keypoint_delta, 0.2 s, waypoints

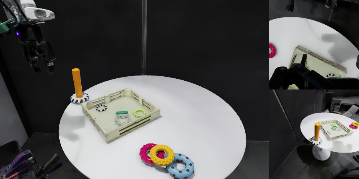R -316 245 556, 16 97 -15, -82 22 53, 87. Camera 548, 0 49 87, 100 1 0

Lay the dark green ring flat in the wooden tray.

R538503533489503495495498505
